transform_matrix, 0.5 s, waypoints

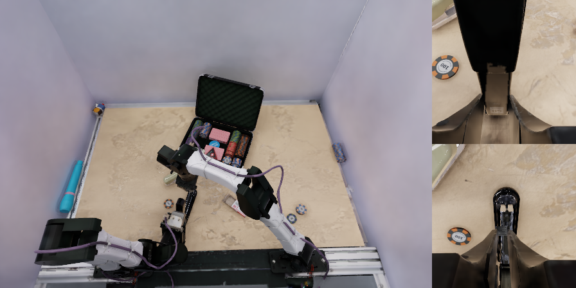R 265 84 68, 22 -7 -97, -29 -96 0, 11. L 150 112 37, 91 -28 -30, -29 -96 0, 24. Camera -147 -5 1000, 55 -2 -83, -3 -100 1
right matrix: 0.930 -0.291 0.225 0.265 -0.282 -0.957 -0.070 0.084 0.235 0.001 -0.972 0.068; gripper: 0.011
left matrix: 0.290 -0.289 0.912 0.150 -0.087 -0.957 -0.275 0.112 0.953 0.000 -0.303 0.037; gripper: 0.024

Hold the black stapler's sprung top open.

right matrix: 0.932 -0.287 0.223 0.265 -0.276 -0.958 -0.078 0.079 0.236 0.012 -0.972 0.060; gripper: 0.004
left matrix: 0.299 -0.291 0.909 0.149 -0.107 -0.957 -0.271 0.115 0.948 -0.017 -0.317 0.033; gripper: 0.000
